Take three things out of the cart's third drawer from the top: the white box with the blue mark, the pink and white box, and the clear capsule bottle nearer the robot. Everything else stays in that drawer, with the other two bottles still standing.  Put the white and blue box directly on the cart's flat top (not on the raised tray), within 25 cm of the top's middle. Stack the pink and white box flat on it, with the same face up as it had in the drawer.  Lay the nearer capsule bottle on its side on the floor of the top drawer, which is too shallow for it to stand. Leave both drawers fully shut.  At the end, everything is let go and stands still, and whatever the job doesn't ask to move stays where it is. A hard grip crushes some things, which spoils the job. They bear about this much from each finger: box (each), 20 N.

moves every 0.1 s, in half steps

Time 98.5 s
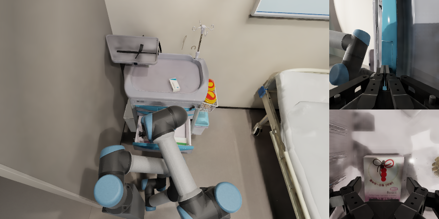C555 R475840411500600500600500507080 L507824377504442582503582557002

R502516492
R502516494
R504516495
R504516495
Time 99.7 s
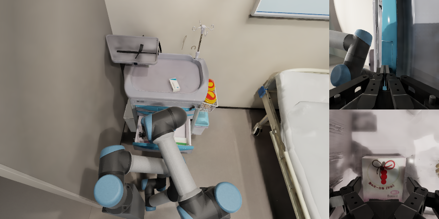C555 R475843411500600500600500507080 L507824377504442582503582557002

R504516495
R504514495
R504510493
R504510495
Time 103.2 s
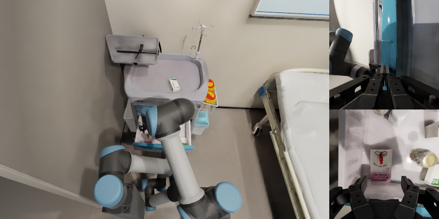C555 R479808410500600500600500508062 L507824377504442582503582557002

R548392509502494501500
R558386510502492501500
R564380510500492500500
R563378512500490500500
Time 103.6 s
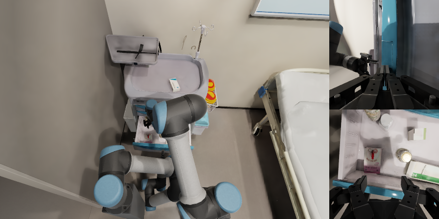C555 R489789411500600499599500513062 L507824377504442582503582557002

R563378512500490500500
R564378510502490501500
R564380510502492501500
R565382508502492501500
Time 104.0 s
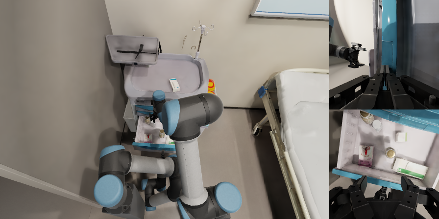C555 R499771412500600500598500518062 L507824377504442582503582557002

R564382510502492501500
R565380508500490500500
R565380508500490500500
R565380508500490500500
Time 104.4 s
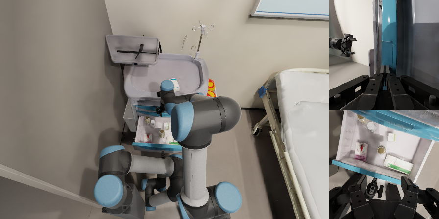C555 R511750413500600499597500524062 L507824377504442582503582557002

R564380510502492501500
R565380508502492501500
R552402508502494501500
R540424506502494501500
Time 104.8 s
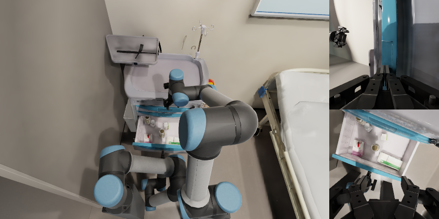C555 R522731414500600499596500529062 L507824377504442582503582557002

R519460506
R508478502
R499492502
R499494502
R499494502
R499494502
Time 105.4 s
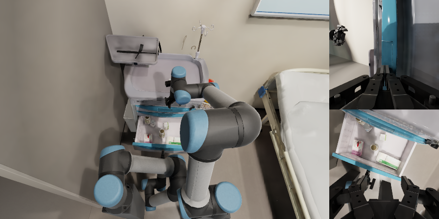C555 R524726415500600500595500530062 L507824377504442582503582557002

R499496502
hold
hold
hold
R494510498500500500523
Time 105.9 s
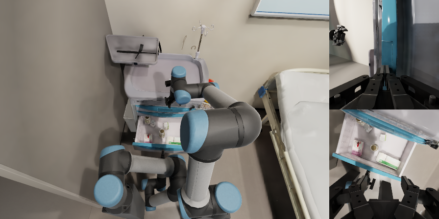C555 R524726415500600500595500530062 L507824377504442582503582557002

R488520498500502500523
R485530495500502500523
R485534495500502500511
R485536493
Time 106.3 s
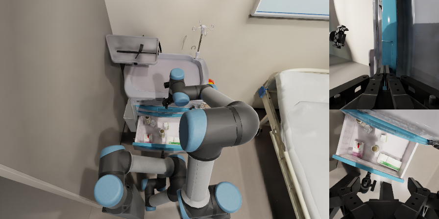C555 R522730415500600501596500529085 L507824377504442582503582557002

R483538493
R483538493498502499500
R483540493
R489528494
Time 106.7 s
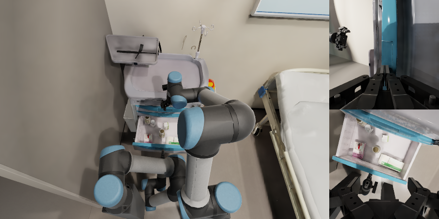C555 R519735414500600501596500528085 L507824377504442582503582557002

R490528493
R488530492
R484540491498502499500
R484540491
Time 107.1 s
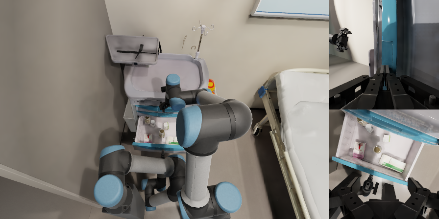C555 R517739414500600501596500528085 L507824377504442582503582557002

R484540491
R484540491
R484540491498502499500
R486540491
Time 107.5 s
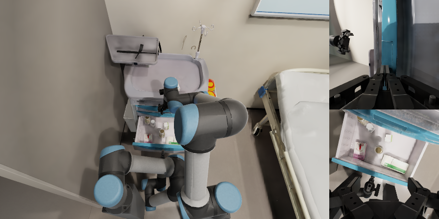C555 R515744413500600501596500527085 L507824377504442582503582557002

R486538491
R486538491498502499500
R484538491
R484540491
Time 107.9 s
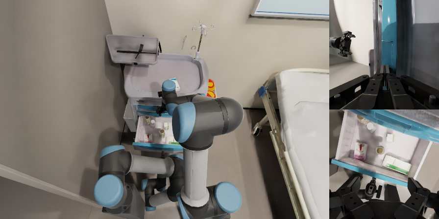C555 R512749413500600501597500525085 L507824377504442582503582557002

R484540491
R484540491498502499500
R484540491
R485540489
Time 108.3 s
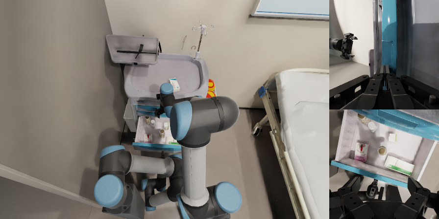C555 R509755412500600501597500524085 L507824377504442582503582557002

R490530491
R490528491498502499500
R488530492
R484538491
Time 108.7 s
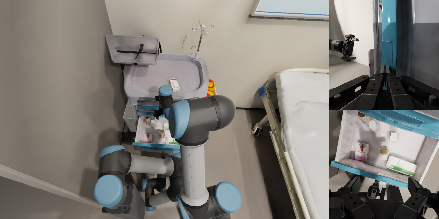C555 R508759411500600500597500523085 L507824377504442582503582557002

R484540491
R486538491500502500500
R486538491
R484538491
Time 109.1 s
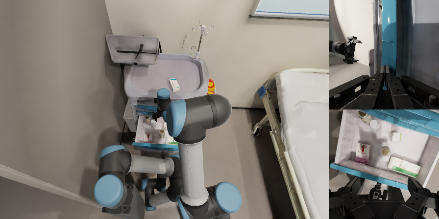C555 R505764411500600501597500523085 L507824377504442582503582557002

R484540491498502499500
R490528493
R489528494
R487528494
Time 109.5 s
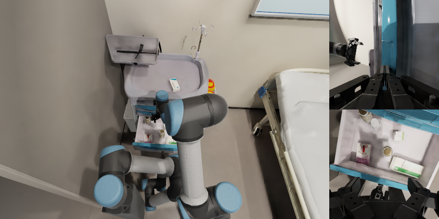C555 R503769410500600501598500522085 L507824377504442582503582557002

R483538493
R486536491498502499500
R485538493
R483536493
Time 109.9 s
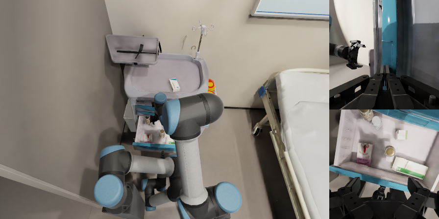C555 R501774409500600500598500521085 L507824377504442582503582557002

R483538493
R484536491500502500500
R490528493
R489526494
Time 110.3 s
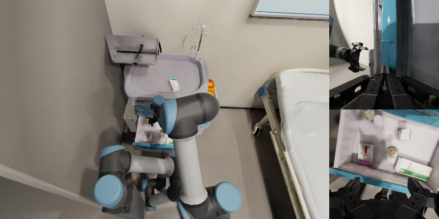C555 R498778409500600501598500520085 L507824377504442582503582557002

R488530492
R483538493498502499500
R484538491
R485538493
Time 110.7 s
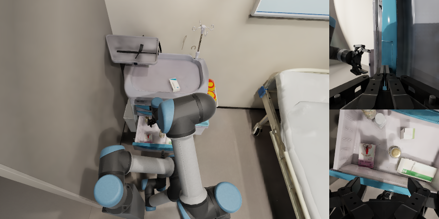C555 R496783408500600500598500519085 L507824377504442582503582557002

R486536491
R483538493500502500500
R484538491
R484538491
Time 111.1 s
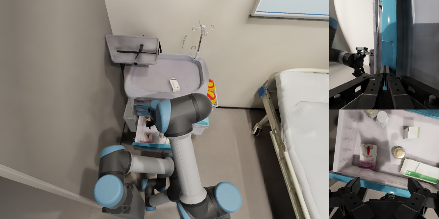C555 R493789408500600501598500518085 L507824377504442582503582557002

R486536491498502499500
R483538493
R483538493
R484538491
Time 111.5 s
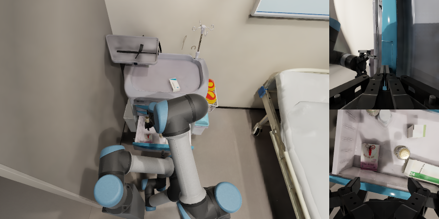C555 R491794407500600500599500517085 L507824377504442582503582557002

R484536491498502499500
R484538491
R484538491
R490528491
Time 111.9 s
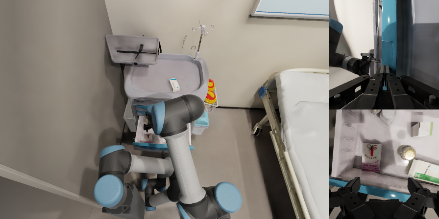C555 R488799407500600500599500516085 L507824377504442582503582557002

R490526493
R490530493500502500500
R486538491
R487538489
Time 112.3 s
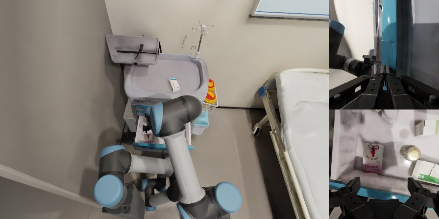C555 R486803406500600500599500515085 L507824377504442582503582557002

R484538491
R484538491498502499500
R484538491
R487536489
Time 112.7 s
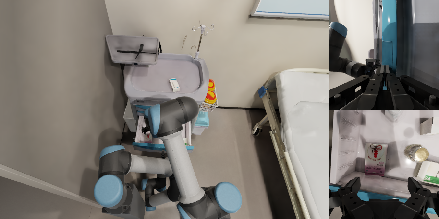C555 R483809406500600500599500514085 L507824377504442582503582557002

R486538491500502500500
R488538492
R487540494
R488540492498502499500
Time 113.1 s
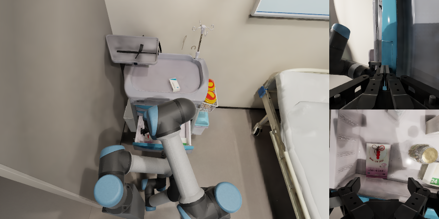C555 R481814405499600501599500513085 L507824377504442582503582557002

R487540494
R488540492
R490536493
R491536495498502499500
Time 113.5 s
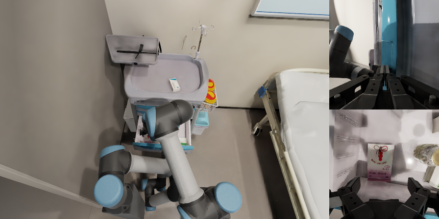C555 R479819405499600500599500512085 L507824377504442582503582557002

R494536498
R496540501498504499500
R496540499
R494538498
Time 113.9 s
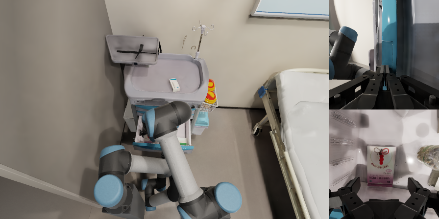C555 R478825406499600500600501510085 L507824377504442582503582557002

R495534496501502498500
R497530497
R499524496
R501522498
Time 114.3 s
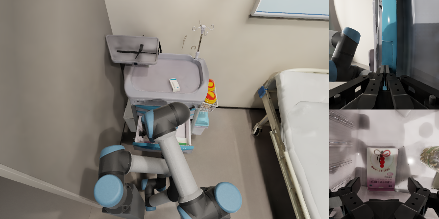C555 R477828407500600501600500509085 L507824377504442582503582557002

R501522498
R500524500498502499500
R503524499
R503522499
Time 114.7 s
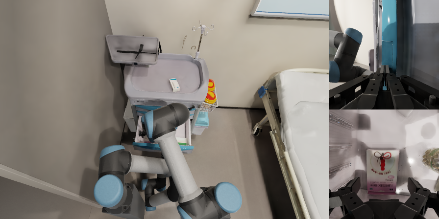C555 R477831408500600501600500508085 L507824377504442582503582557002

R505520497
R505518497
R505518497
R504518499
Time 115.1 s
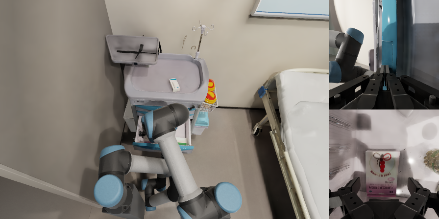C555 R477832408500600500600500508085 L507824377504442582503582557002

R504516499498502499500
R505516497
R506516495
R506516495
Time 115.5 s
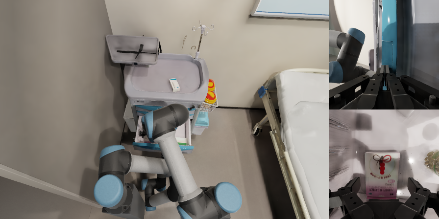C555 R477834409500600500600500507085 L507824377504442582503582557002

R506514495
R503514497
R505514497
R505514497
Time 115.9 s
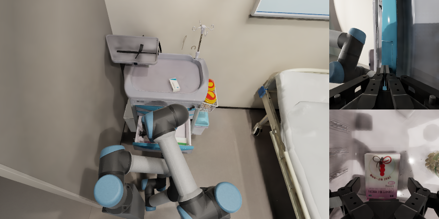C555 R477834410500600500600500507085 L507824377504442582503582557002

R506514495
R504516495
R504516495
R506516495500502500500
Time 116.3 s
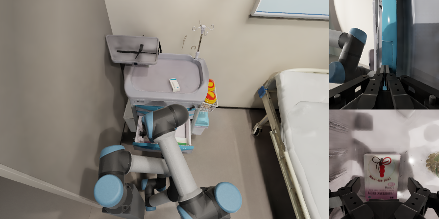C555 R477836410500600500600500507085 L507824377504442582503582557002

R506512495
R504510495
R504510493
R504510493
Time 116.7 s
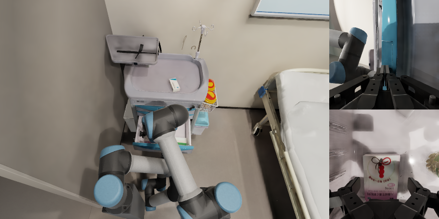C555 R477836410500600501600500506085 L507824377504442582503582557002

R504508495
R501504496
hold
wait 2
R497516501
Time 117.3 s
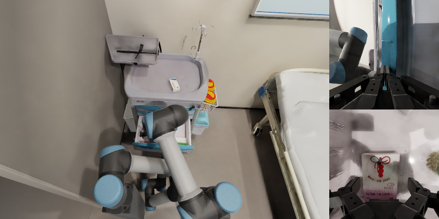C555 R477837409500600500600500506085 L507824377504442582503582557002

R493544502
R491558501
R492538500
R496512499
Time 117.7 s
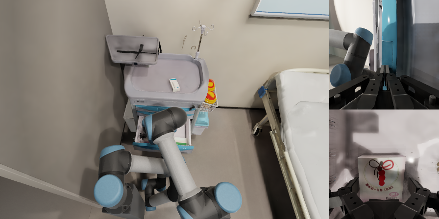C555 R477845409500600500600500506085 L507824377504442582503582557002

hold
hold
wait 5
R497498501500498500477
R497498501500498500477
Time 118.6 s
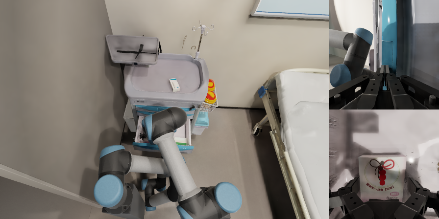C555 R476845409500600500600500507077 L507824377504442582503582557002

R499498502500498500478
R499498502500500500491
hold
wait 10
R500474500
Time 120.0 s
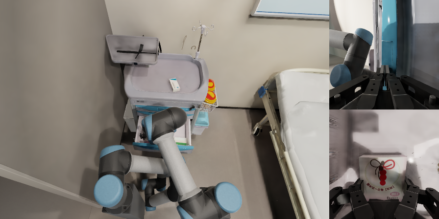C555 R476844409500600500600500507062 L507824377504442582503582557002

R500446500
R500452500
R500478500
hold
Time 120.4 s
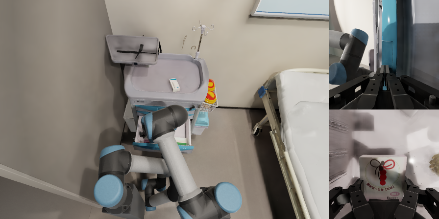C555 R476838410500600500600500507062 L507824377504442582503582557002

R501504496
R501504496
R501504496
R501504496
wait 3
R501470498
R501438498
R500398500
R499382504
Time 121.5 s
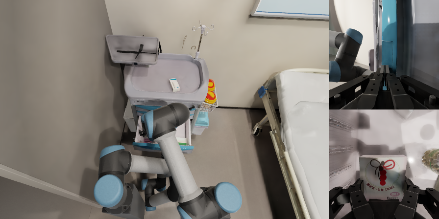C555 R476827409500600500600500507062 L507824377504442582503582557002

R505380506
R510388507
R525398508500496500500
R533400508
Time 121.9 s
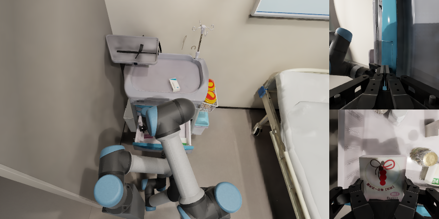C555 R479808409500600499600500508062 L507824377504442582503582557002

R549392511500492500500
R557384514502492501500
R565378514502490501500
R565378514502492501500
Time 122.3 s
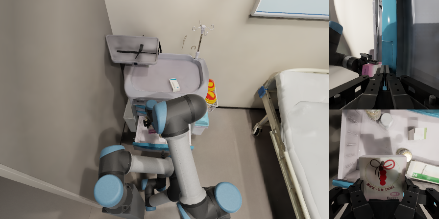C555 R489789411500600500599500513062 L507824377504442582503582557002

R565378512500492500500
R565378512500490500500
R565378512500490500500
R565380512502490501500
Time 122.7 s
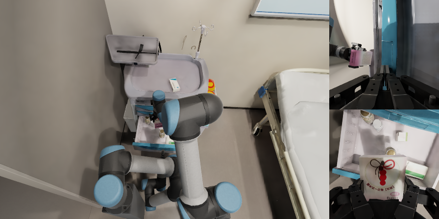C555 R499771412500600499598500519062 L507824377504442582503582557002

R566380510502492501500
R566380510502492501500
R566378510500492500500
R566380510500492500500
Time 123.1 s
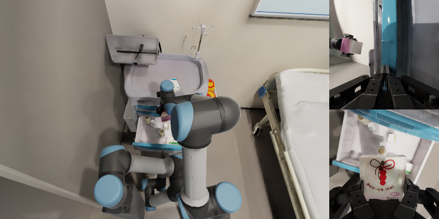C555 R512748414500600499597500525062 L507824377504442582503582557002

R566380510500492500500
R566380510502492501500
R553400510502492501500
R541422509502494501500
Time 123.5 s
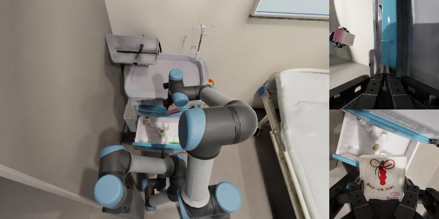C555 R522730415500600499596500530062 L507824377504442582503582557002

R521458507
R510478503
R501492503
R501492503
R501492503
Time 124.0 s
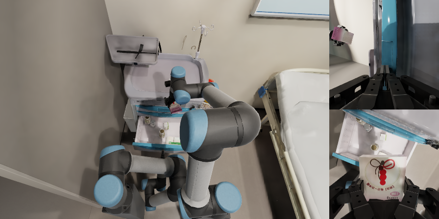C555 R524726415500600499595500530062 L507824377504442582503582557002

R501492503
R501494503
hold
hold
